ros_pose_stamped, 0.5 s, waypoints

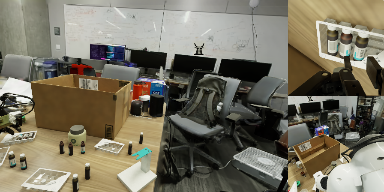R 494 374 59, 54 6 -84, -59 74 -33, 22. Camera 27 -302 449, 95 17 -27, 20 -97 9
pose: {position: {x: 0.4941, y: 0.3745, z: 0.0593}, orientation: {x: -0.354, y: 0.890, z: -0.075, w: 0.276}}
gripper: {position: 0.0218}

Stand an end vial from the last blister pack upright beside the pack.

pose: {position: {x: 0.4967, y: 0.3768, z: 0.0562}, orientation: {x: -0.356, y: 0.888, z: -0.080, w: 0.281}}
gripper: {position: 0.0226}
